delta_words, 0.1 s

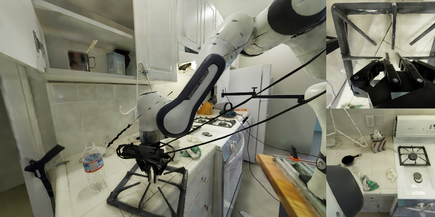R -54 347 383, 0 100 -1, -95 0 30, 18. Camera 376, 0 15 99, 100 3 0

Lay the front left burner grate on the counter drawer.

R right 5 down 6 near 1 ccw 1 open 39
